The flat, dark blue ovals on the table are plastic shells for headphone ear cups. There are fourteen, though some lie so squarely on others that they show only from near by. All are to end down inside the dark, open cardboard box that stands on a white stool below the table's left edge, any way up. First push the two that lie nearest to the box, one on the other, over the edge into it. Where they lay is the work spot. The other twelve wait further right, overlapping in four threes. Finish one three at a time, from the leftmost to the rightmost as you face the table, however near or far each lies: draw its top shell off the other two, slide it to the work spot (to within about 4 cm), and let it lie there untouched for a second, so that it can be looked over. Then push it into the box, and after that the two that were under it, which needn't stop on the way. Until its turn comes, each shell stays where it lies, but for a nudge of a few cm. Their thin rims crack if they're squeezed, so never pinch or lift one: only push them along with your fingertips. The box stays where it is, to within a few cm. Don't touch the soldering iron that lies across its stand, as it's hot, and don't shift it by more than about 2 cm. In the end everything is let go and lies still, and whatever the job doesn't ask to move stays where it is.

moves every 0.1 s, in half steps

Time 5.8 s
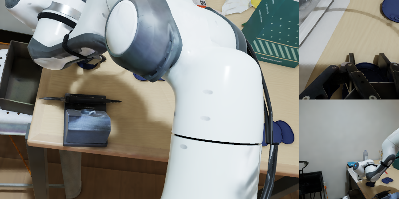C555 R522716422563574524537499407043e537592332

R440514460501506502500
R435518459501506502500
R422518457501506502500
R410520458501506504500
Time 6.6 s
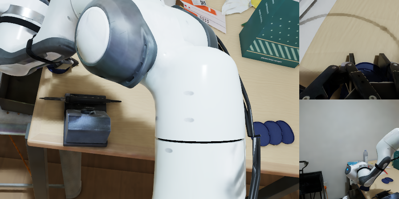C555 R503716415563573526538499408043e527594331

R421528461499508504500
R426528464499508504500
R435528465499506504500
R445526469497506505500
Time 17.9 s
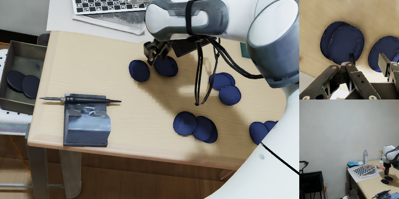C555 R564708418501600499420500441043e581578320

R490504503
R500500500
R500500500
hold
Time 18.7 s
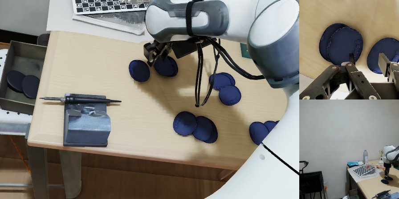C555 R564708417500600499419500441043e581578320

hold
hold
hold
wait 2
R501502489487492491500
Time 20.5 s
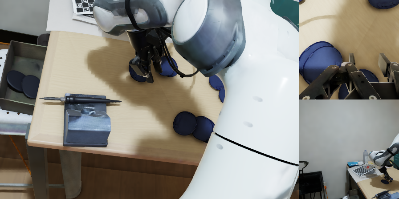C555 R563710403549582469445501417043e559585330

R507532510488492487500
R505532511489494491500
R503530511492496494500
R500532513493498496500
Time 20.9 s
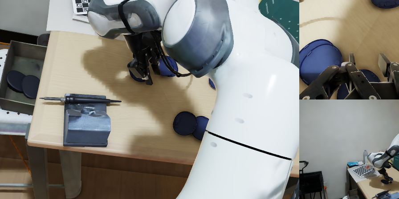C555 R563712403552579468446501416043e557588332

R500526513493498498500
R502522512493498498500
R503518510493498496500
R502516508494498495500
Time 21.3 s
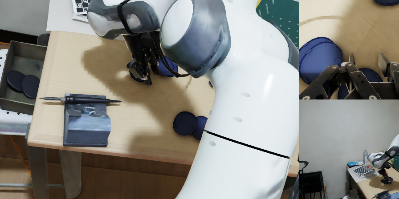C555 R563713404552579468446501416043e556590333

R502516508494498495500
R502516506494498495500
R500514508
R501510510
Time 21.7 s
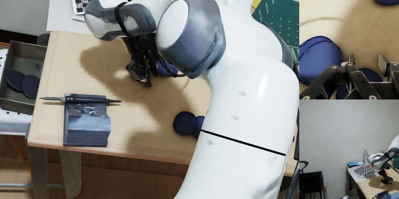C555 R563715404553578467447500415043e556592334

R501502510
R502496508
R501494504
R500494500
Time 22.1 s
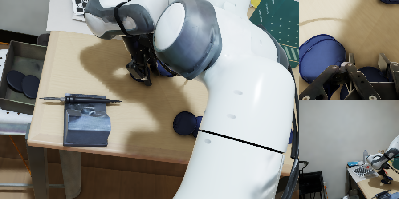C555 R564716405554577466447500415043e555594334

R497496497
R498498494
R498498494
R498498494
R498498494
R500498494
R501498496
R501498496
R501498496
R501498496
R501498498
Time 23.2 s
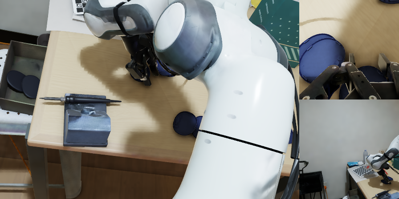C555 R563716405554577466447500415043e555594334

R501496498
R502496499
hold
hold
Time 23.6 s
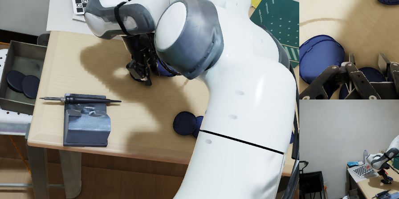C555 R564715405553577466447500415043e556594334

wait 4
R497510503
R493522504
R486528515501494502500
R477534528500490500500
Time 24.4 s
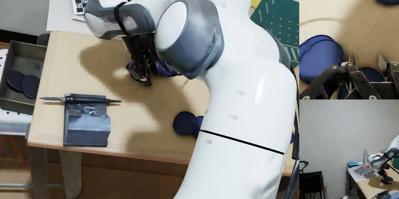C555 R563716405554577466448499415043e555594334

R469534543500482500500
R464532553499474498500
R459530563499464496500
R456528568497456497500
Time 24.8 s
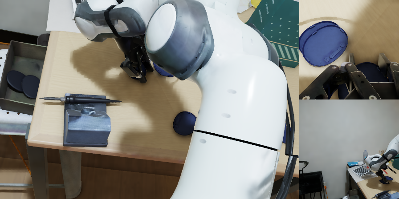C555 R559716409559576473458500409043e552596335

R453528566496450495500
R454526562496446495500
R454528554497444497500
R453526546498444499500
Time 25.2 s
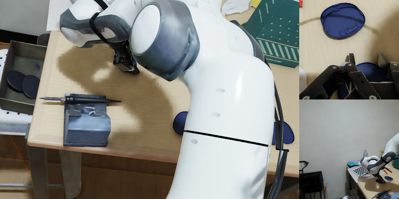C555 R552716416566574488483500402043e547596335

R452524534498444499500
R447524525499444502500
R432526517497446503500
R422528511497448505500
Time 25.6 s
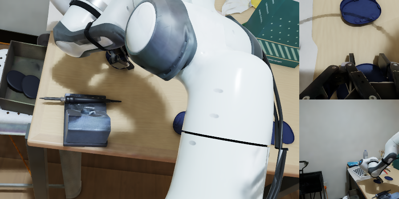C555 R547716420568573502503500400043e545594334

R410526507497454505500e469492495
R395526499497462503500
R396528494497480505500e452516500
R389532492497490503500e442532503
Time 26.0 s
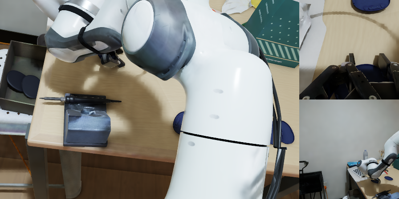C555 R537716421567573511516500401043e543593334

R410530488497508503500
R434536491497522503500
R456538494499528502500
R468540497499530502500
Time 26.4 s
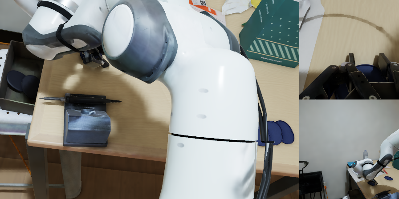C555 R528716418567574508512500401043e537595334

R472534498499528502500
R474528496497526503500
R482512497497520503500
R495492497497514503500
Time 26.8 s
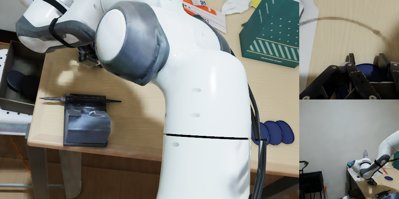C555 R526716418567574501501500400043e535598334

R506494498499510502500
R514500498498508501500
R518506497498506501500
R515510495498506501500
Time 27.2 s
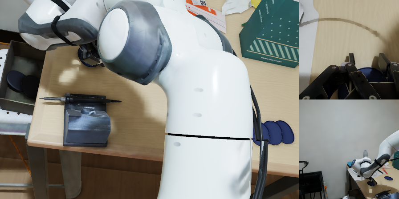C555 R528715418567574500500500400043e536598334

R508520493
R505528494
R500536494
R499534496
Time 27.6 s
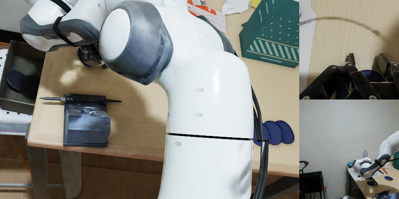C555 R529716417567574499499500400043e536598334

R500532500
R500530500
R500530500
R500500500500500500500
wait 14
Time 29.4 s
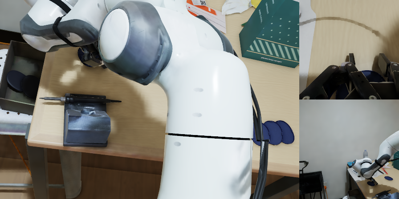C555 R529716417567574499499500400043e536599334

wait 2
R498502501
R498504501
hold
R498504501
R491510499501502502500
R485516498501506502500
R470520497501516504500
R456526494500528508500
R448524499500528508500
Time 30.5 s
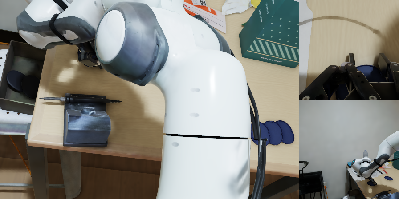C555 R525716417565576496493500400043e535599334

R445528504500526508500
R441530512500510506500
R436532517500498508500
R425532521499484509500
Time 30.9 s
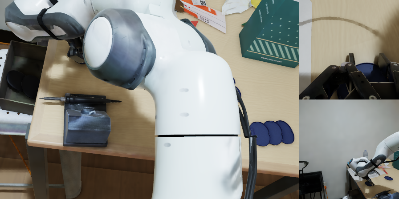C555 R518716418562578495490501400043e531603334

R413530524497474511500
R410528527497468511500
R411530529499466509500
R420532526498466507500
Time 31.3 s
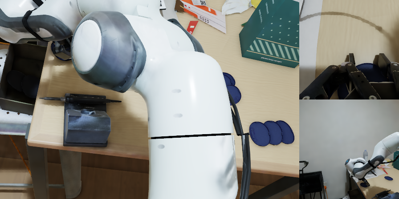C555 R505716420559580503505500400043e527604333

R428530524499468504500
R437528521499470502500
R443526517498474501500
R446524516500476500500
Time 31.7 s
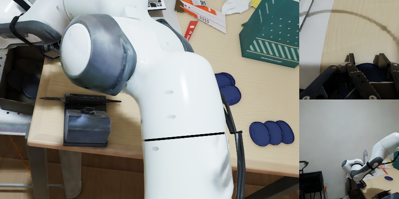C555 R496716421558581512519500402043e523604332

R452520515500478500500
R466516512500484500500
R471514513499486498500
R476514511499488498500
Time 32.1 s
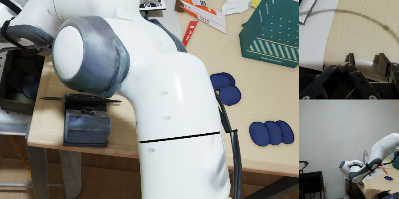C555 R490716421557580516527500404043e521604331

R477512513499488498500
R481516512499490498500
R481520512499490498500
R483518512499490498500
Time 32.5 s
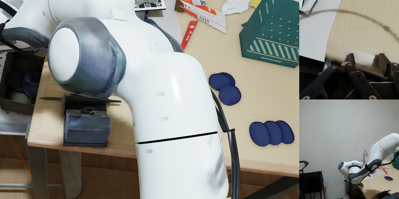C555 R487716421557580519532500405043e519605331

R481518512501492498500
R485516511502494499500
R489516512
R493516512
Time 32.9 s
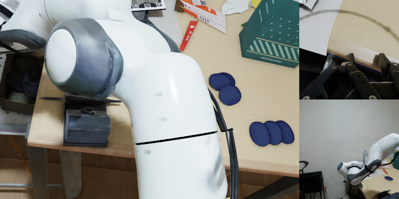C555 R485716421557580521534500406043e519605331

R498516513
R498516513
R500500500
R500500500
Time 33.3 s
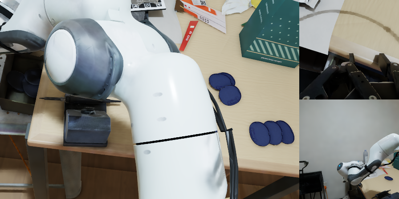C555 R485716421557579522535500406043e519605331

hold
R506500498
R506500498
R508500498
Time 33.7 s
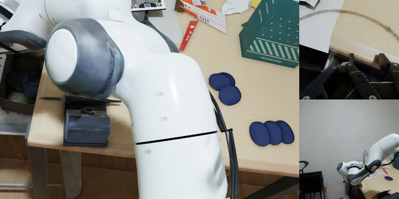C555 R484716421556580522535500406043e519605331

R508500498
R508500498
R508500498
R507500496
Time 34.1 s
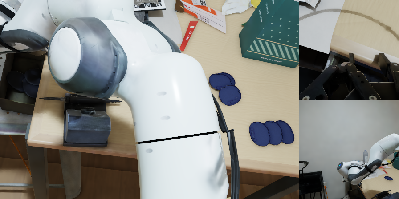C555 R485716422556580522535501406043e520605331

R505500496
R505500494
R501500496
R501500496
hold
R503474497
R505450496498502499500
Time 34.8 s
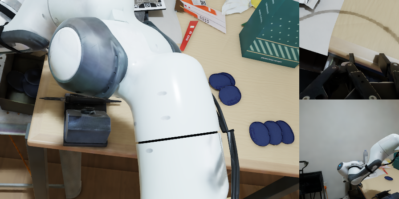C555 R485716421557580521535500406043e520605331

R531436499499504498500
R556424500499506498500
R575420500499506498500
R593434495499506498500
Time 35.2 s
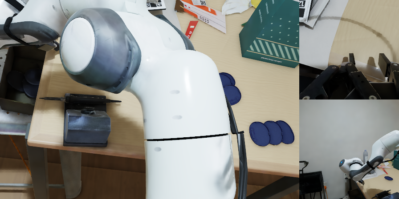C555 R493710423559579519532500405043e524600332

R599450489499508498500
R598466487500508500500
R574476488
R570478491501504502500
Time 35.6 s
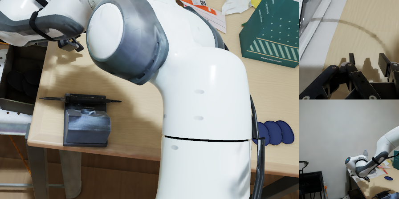C555 R508707422561578515527498404043e532593332

R574476494502504501500
R583474498502504501500
R571474501
R576474504504504501500
